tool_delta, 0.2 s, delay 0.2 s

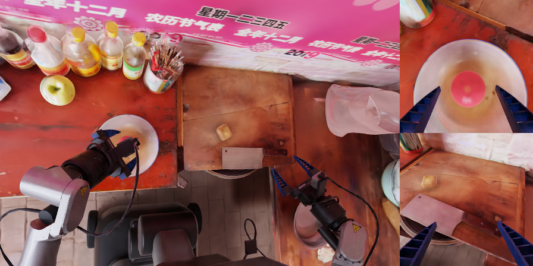R 611 768 -25, -34 56 75, 91 -1 42, 102. L 44 816 38, 53 77 36, 56 0 -83, 91. Camera 863, 34 94 10, 94 -34 0

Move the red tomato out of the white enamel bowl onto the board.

L501501520500500500488
